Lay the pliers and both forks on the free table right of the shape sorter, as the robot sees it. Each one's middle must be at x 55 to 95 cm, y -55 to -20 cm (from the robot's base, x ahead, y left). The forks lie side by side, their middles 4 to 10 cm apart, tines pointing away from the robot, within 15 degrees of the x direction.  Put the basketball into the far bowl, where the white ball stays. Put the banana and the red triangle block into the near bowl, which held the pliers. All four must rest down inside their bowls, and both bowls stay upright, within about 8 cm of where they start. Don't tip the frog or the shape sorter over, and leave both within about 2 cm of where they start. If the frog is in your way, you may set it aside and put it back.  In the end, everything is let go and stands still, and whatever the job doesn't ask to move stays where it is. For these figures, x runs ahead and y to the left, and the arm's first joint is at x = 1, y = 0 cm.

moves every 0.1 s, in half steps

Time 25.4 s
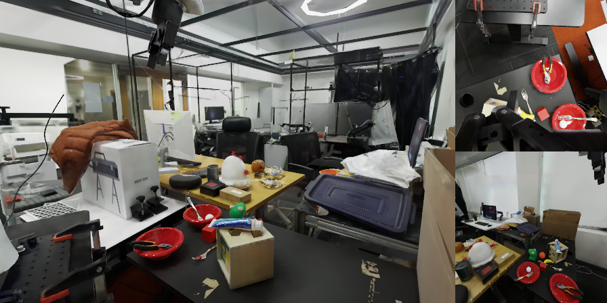C511 R453472405472595489444493582087e381406337

R497530504
R493558511498500498500
R490574513
R488588518498498498500
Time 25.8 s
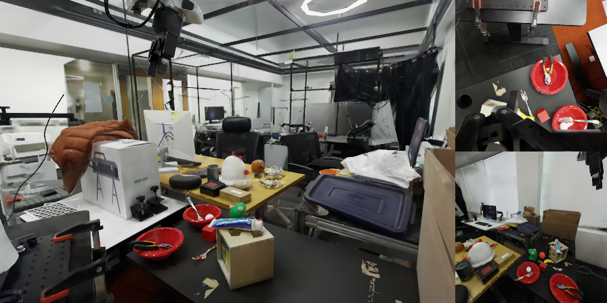C511 R452479406471595488443493582087e382406337

R486592518
R486596518496500497500
R490570513
R492570513
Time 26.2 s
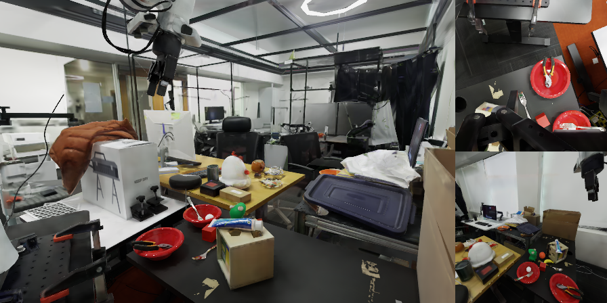C511 R450492409472595486442495581087e383406338

R492574515498500496500
R492586515496500497500
R494568513
R494572513496500497500
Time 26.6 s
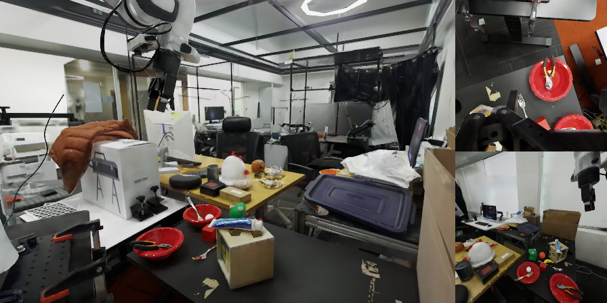C511 R448504411472595485441495581087e384406340

R494576515495500495500
R494588515495500495500
R495568511495500495500
R495572511495500495500
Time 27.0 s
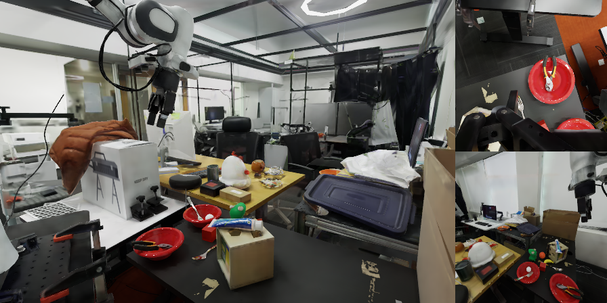C511 R446515413472595484441497581087e387407343

R496576513495500495500
R494586515493500495500
R495570511493500495500
R498574512493500495500
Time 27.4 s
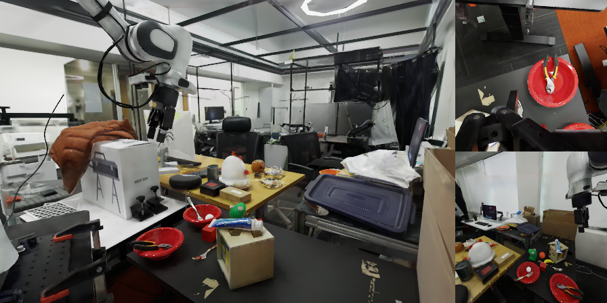C511 R445526415473595482440498580087e391408347

R498578514495500495500
R496588515495498495500
R497570510495498495500
R496574513493500495500
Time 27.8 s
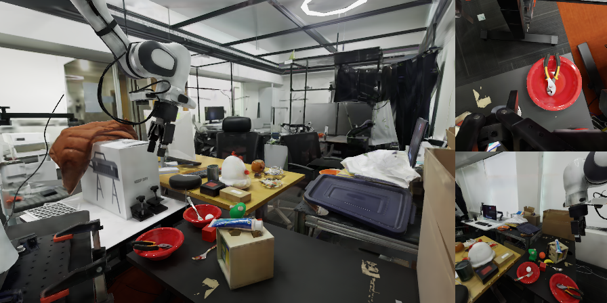C511 R443537417474595480440500580087e395409352

R496578515493500495500
R496588517493500495500
R498570512496500497500
R496574515496498497500
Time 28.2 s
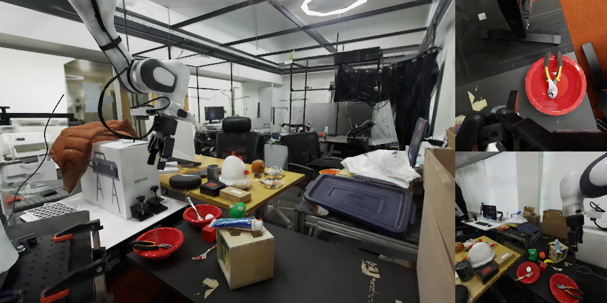C511 R442549419475594478439502579087e401412357

R496578515496498497500
R494588519495498495500
R496570515495500495500
R496576517496500497500
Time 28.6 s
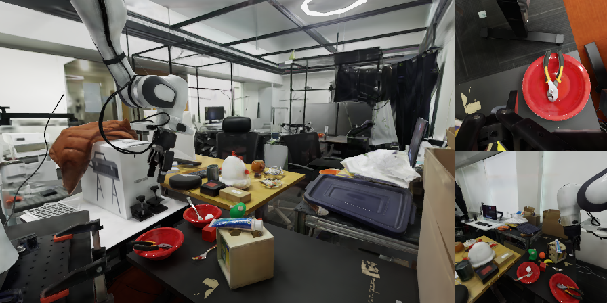C511 R440560420476594477438504579087e406416363

R496580519496500497500
R499588520495500495500
R501570520496500497500
R501576522
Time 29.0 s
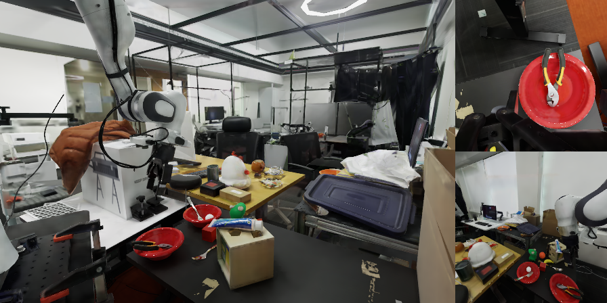C511 R438571421477594475438505578087e411420370

R501580524496498497500
R501590524495498495500
R503574520495500495500
R502580518496500497500
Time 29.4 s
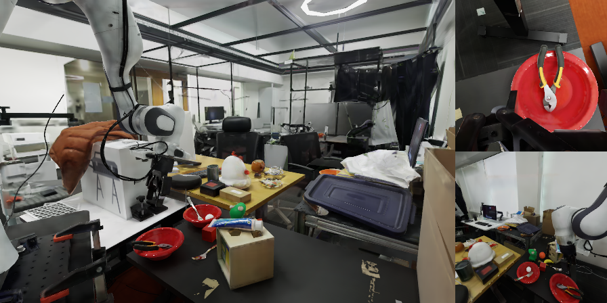C511 R436582424477594474437506577087e416427376

R506582517496500497500
R508582517495500495500
R508576515495500495500
R507568511497500494500
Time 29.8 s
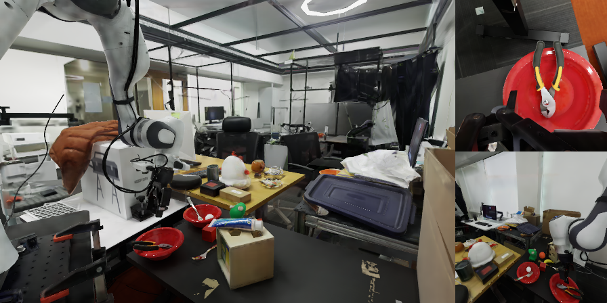C511 R434593425477593472437508577087e419433382

R509556507
R510546503
R510538503
R512532502
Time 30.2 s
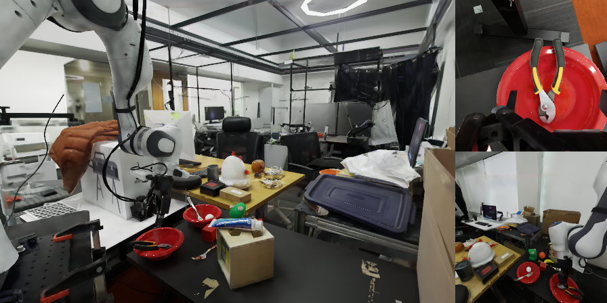C511 R433599425477593472437508577087e421438386

R510528503
R510526503
R510526503
R510526503
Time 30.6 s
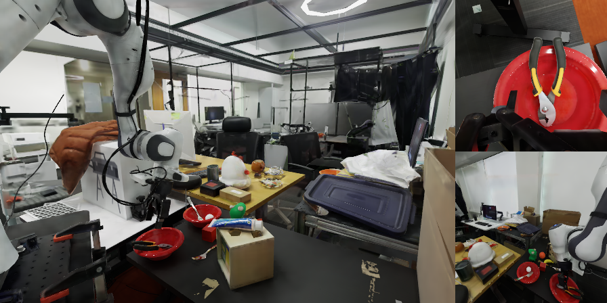C511 R433602425477593472437508577087e422440387

R512520502
R512514502
R514510502
R514506502
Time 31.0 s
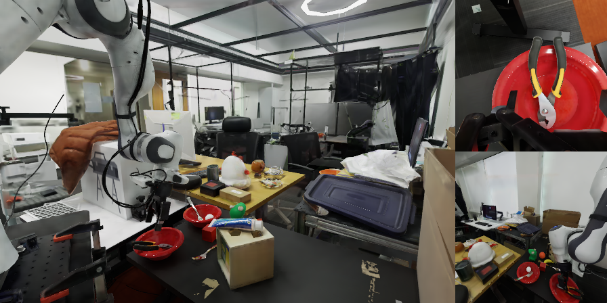C511 R433604425477593472437508577087e423441388

R515506504
R514506502
R510504503
R506504501
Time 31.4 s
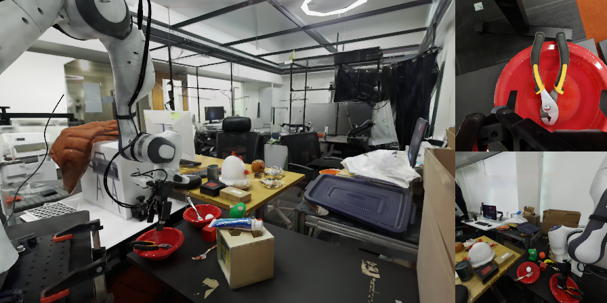C511 R434604425479594472437509577087e422441388

hold
hold
hold
hold
hold
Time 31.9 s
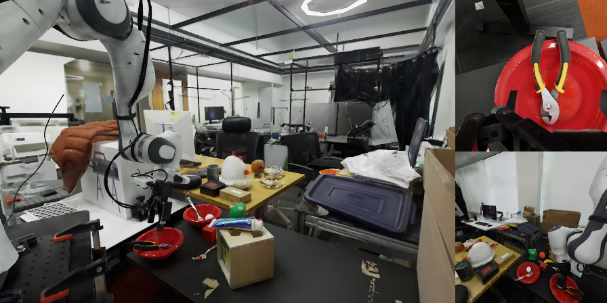C511 R434604425480594472437510577087e422442389

R497522494498498500488
R497544490498496500488
R492560487498496500490
R490568485
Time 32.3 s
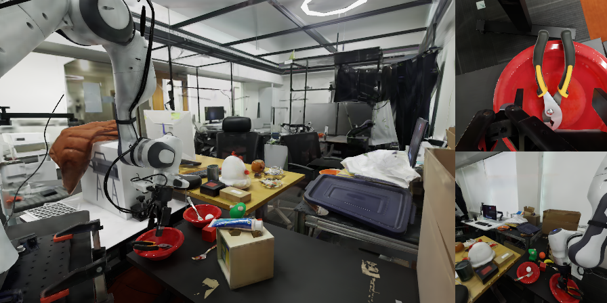C511 R434608424480594471436510576075e423444390

R490560487
R493550491
R495536495
R498528496
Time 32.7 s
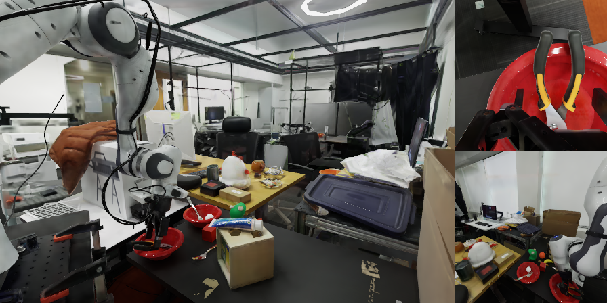C511 R432617421480593470436510576075e425450393

R498516498
R500508500
hold
hold
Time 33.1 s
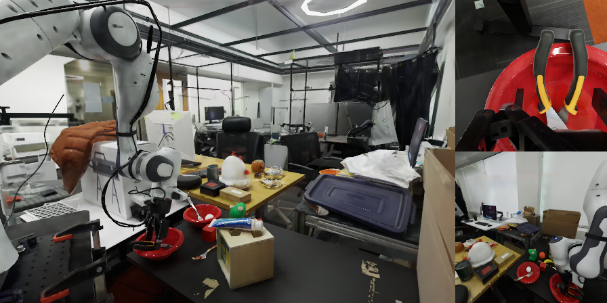C511 R432619421480593470436510576075e425452394

hold
hold
R500498500500500500460
R500498500500500500460
R500498500500500500460
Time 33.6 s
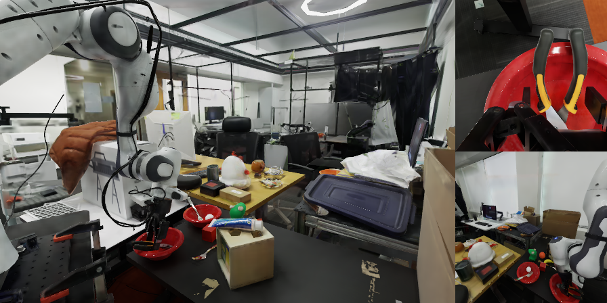C511 R432619421480593470436510576057e425452394

R500498500500500500460
R500498500500500500460
R500498500500500500460
R500498500500500500460
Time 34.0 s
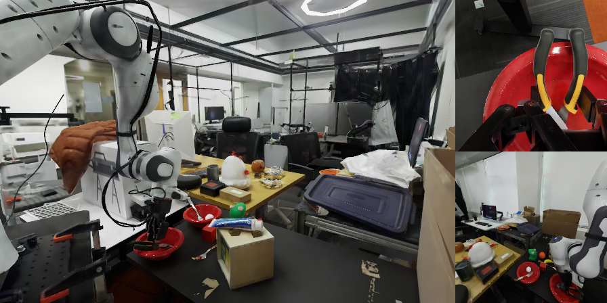C511 R432619421480593470436510576047e425452394

R500498500500500500460
R498500500
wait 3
R500486500
R500474500
R498454500
R498434498
R496410497
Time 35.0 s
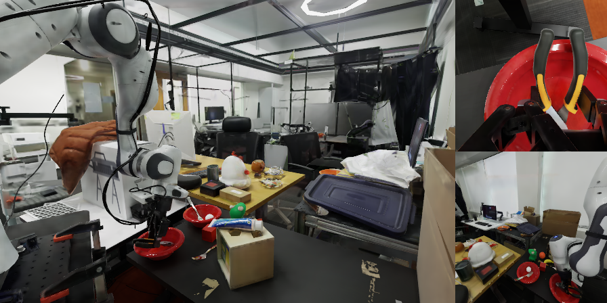C511 R434616423481594471436510576047e424450393

R493392491
R488410487
R484432486
R482458484
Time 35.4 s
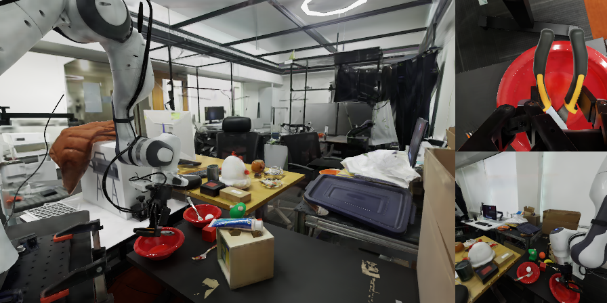C511 R435606423483594471435511575047e422443390

R480474484499502506490
R482480486499502506490
R485482490499502506490
R487480494
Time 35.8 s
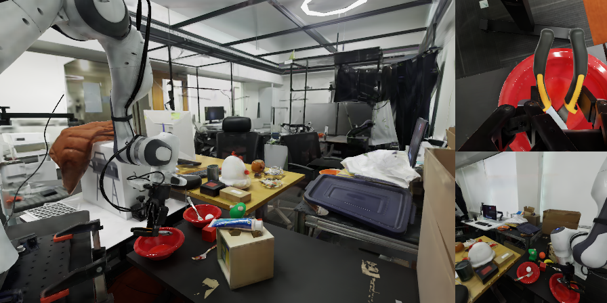C511 R433606422482594471435511575047e421441389

R492484497
R496488499
R500494498
hold
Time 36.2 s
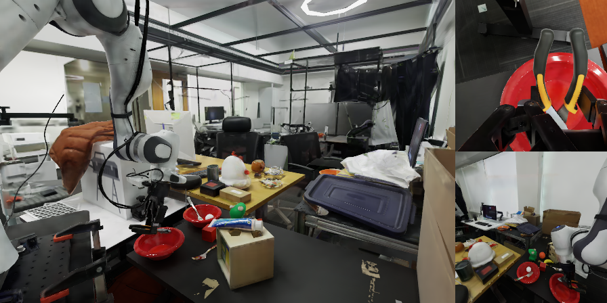C511 R432603421480594471436510576047e421439387

hold
R500504500
R500504502
R500504502
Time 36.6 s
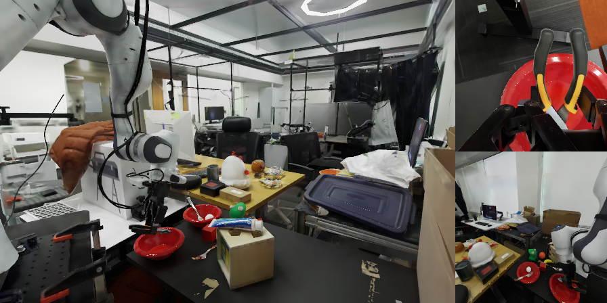C511 R432603421480593471436510576047e421439387

R500504502
R500504502
R500504502
R500504502
R500504502
R500504502
R500504502
R500504502
R500504502
R500504502
R514472498502500498490
R525440493
R545400486503500494490
R558364477505502491490
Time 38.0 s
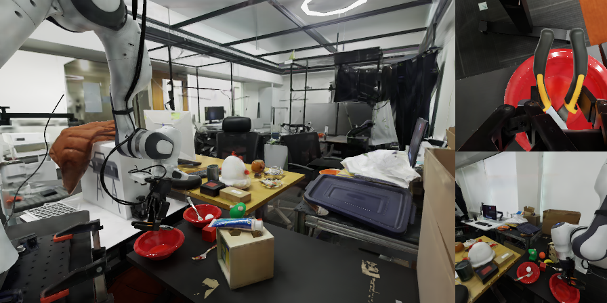C511 R436598422481594472436510576047e420436384

R572348463507502489490
R578344450507502489490
R579370442505500491490
R577398440503500492490
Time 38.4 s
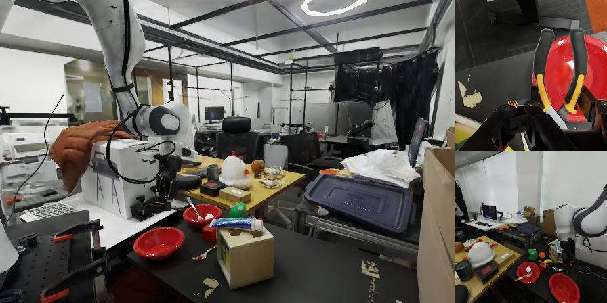C511 R448579418485596475437510577047e416424373

R573424442503500492490
R549452458
R553464459501500494490
R563470458501500494490
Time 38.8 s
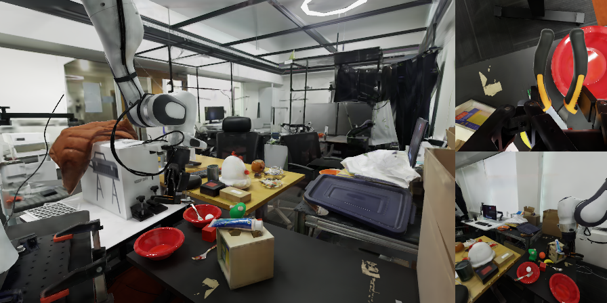C511 R457572413487597478438510578047e414421367

R581468452503500494490
R568472461501498494490
R576476462503498492490
R580480464503498490490
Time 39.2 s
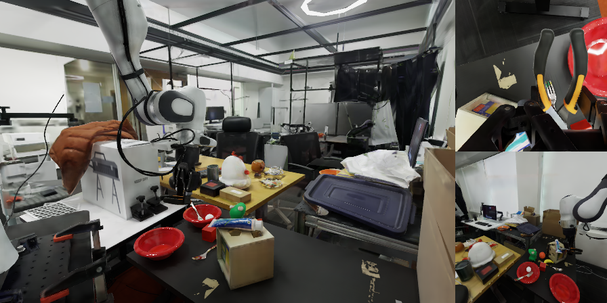C511 R466570408488597479439509579047e416420365

R592482462503498490490
R577486468503498490490
R585490467503498490490
R591496468503498490490
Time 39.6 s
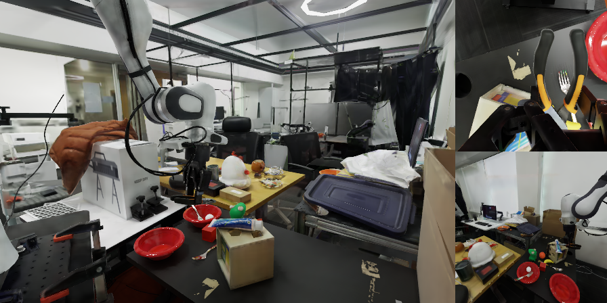C511 R476568403489598481440509579047e418420363

R602500465502498488490
R585502473503496490490
R587506471503496490490
R593506470502496488490
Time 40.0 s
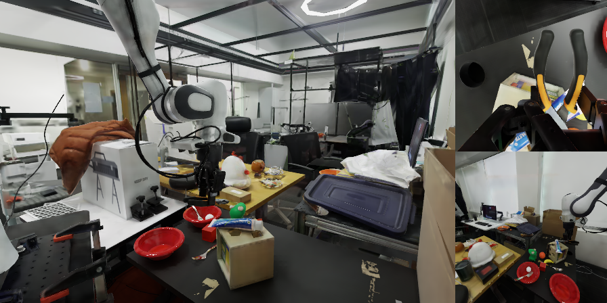C511 R487568399492598484440508580047e421422361

R605504467502498488490
R585504473501498490490
R589504471501498490490
R593504470503498490490
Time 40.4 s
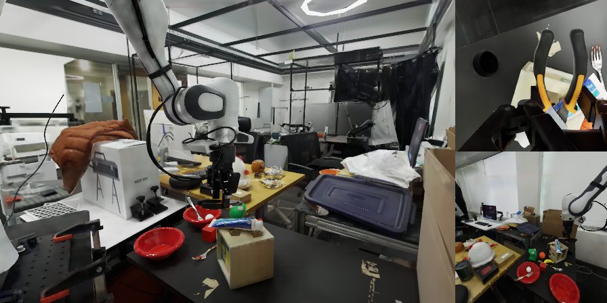C511 R497568395494599485441509580047e425424361

R605504467502498488490
R587504473503498490490
R589506471503498490490
R593510472503498490490
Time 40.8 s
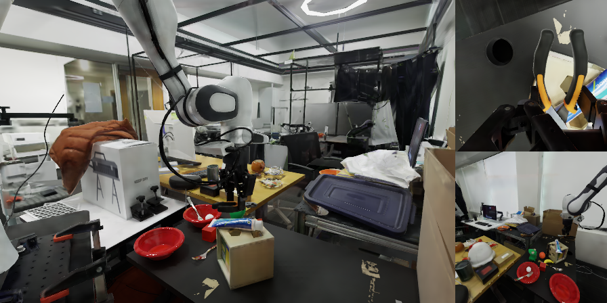C511 R508568390497599487441509580047e429426360

R605510469504498487490
R586510475503498490490
R588516475503500490490
R591524474505500491490
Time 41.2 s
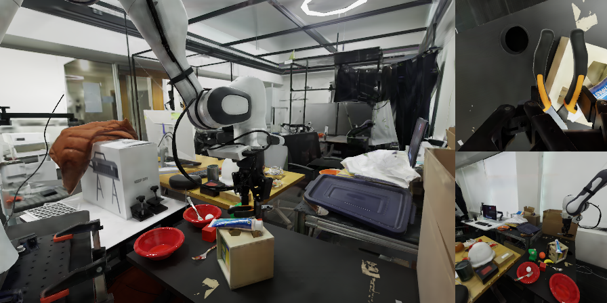C511 R518570386500599488442510581047e433430358

R601528473505500489490
R584524477505500491490
R582536478505500491490
R582546480505498489490
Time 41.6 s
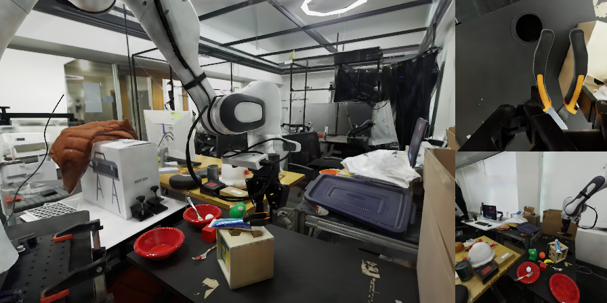C511 R527573382502599490442509581047e438434358

R590556479505498489490
R573546485505500491490
R567558487505500491490
R563566490505500489490
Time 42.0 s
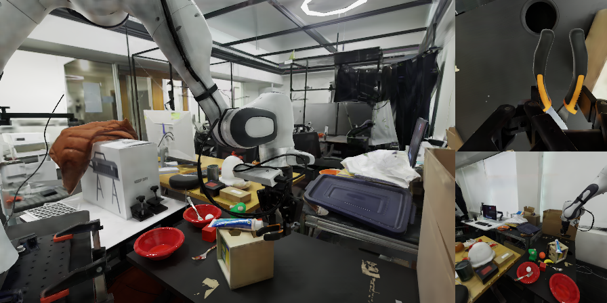C511 R536581378504600491443510582047e445443357

R563578492507500489490
R554562495505498491490
R550568496505498491490
R550574498507500489490
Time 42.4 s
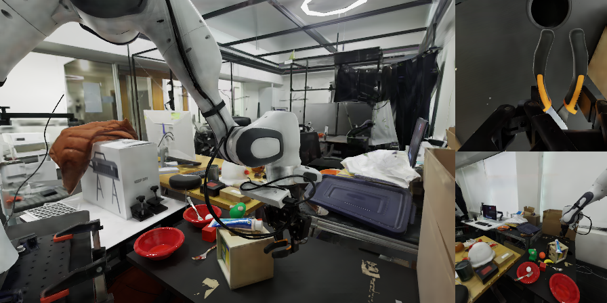C511 R541592376506600493443510582047e450451357

R548572500507500489490
R546584498507500489490
R544590498507498489490
R538566501505498491490
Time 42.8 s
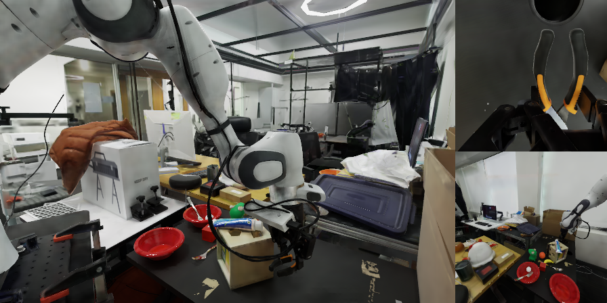C511 R543602375509599495444509582047e454459357

R535564504505498491490
R533562506505500491490
R531560506507500489490
R529562506507500489490
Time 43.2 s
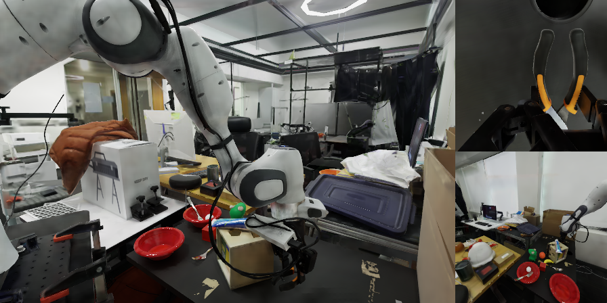C511 R545612375510599496444509583047e457467357

R527560505505498491490
R525554505503498492490
R527536505503498492490
R525528507503498492490
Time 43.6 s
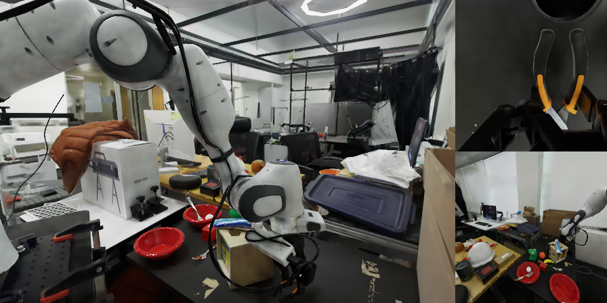C511 R545621375511599497445509583047e458475357

R525524505503498494490
R523518505503498494490
R523518503503498494490
R521518503503498494490
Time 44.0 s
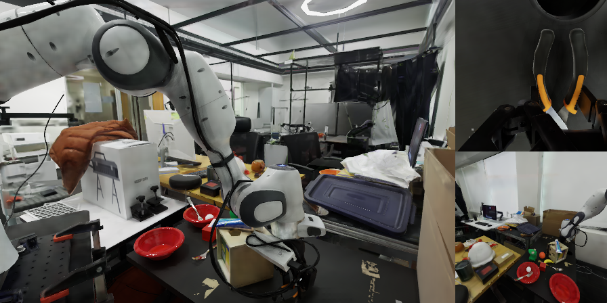C511 R545623375511599497445509583047e459478357

R521518503503498494490
R519520504503498494490
R519520506503498494490
R519516506503498494490
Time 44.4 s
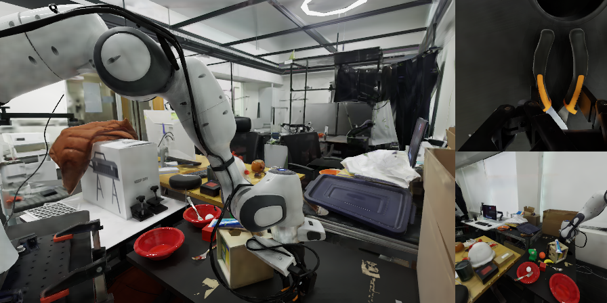C511 R545626375511599497445509583047e459480357

R521510505503498494520
R521504503503498494520
R521500503503498494521
R519500504503498494514
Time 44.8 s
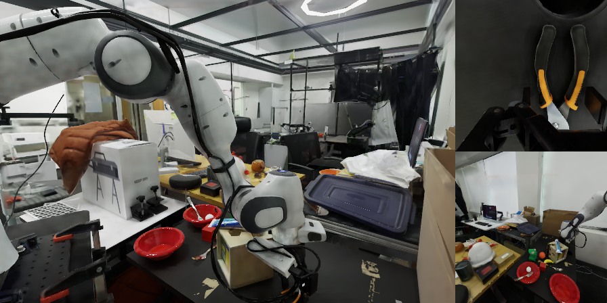C511 R546627375512599497445509583062e459481357

R514502502503498494505
R510504503
R504506501
R502506502
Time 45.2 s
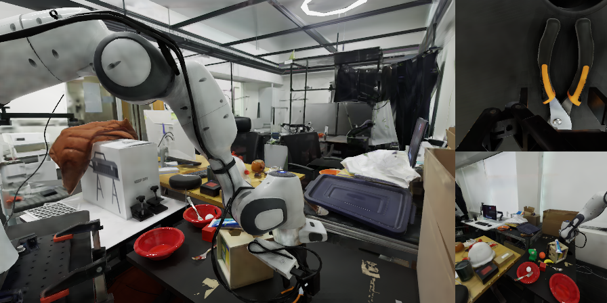C511 R548627375514599498444509583067e459482356

hold
hold
hold
hold
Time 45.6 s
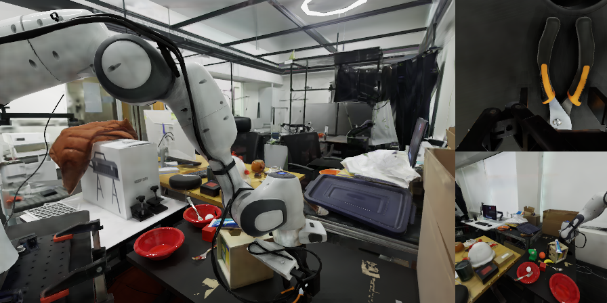C511 R548627376515599499444509582067e459482356

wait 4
R496470499
R494440499
R488394500500506502500
R480356499501512504500
R469328498501520508500
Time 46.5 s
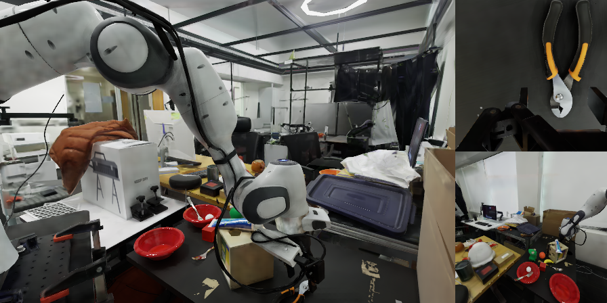C511 R552616377517599500446510584067e458475356

R461364495501518510500
R453362494502524512500
R449362494502528512520
R447348497502534512520
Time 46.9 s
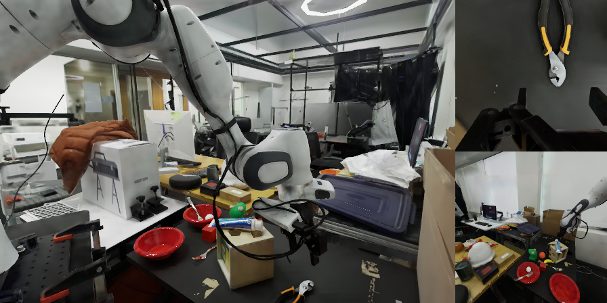C511 R552597377516599501454507589074e454459355

R434346520502536512517
R418348541502538512508
R404384554502536512500
R399420559499534510500
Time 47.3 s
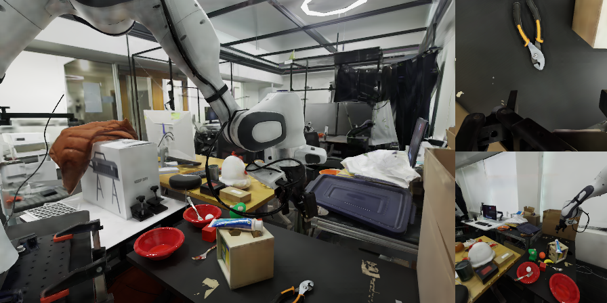C511 R546577386513599502468502595087e447445357

R398448557499532510500
R418470535497524508500
R423480532497524508500
R426482536497526508500
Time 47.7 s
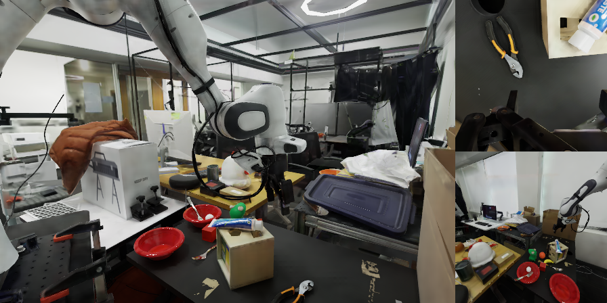C511 R537574396511599503477500597087e441439362

R421482544499530508500
R432482535499524506500
R428482539499524506500
R429482541499526506500
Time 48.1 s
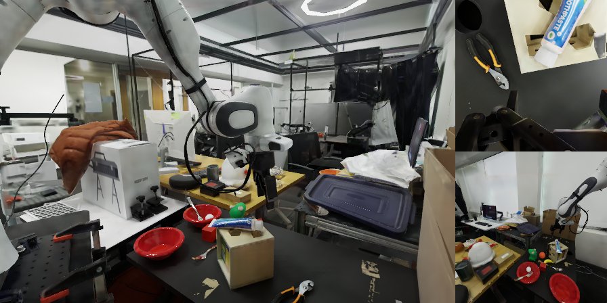C511 R530573406509600503486498599087e438438366

R423484548499530506500
R436484536497524506500
R434486539497526506500
R433486541497528506500
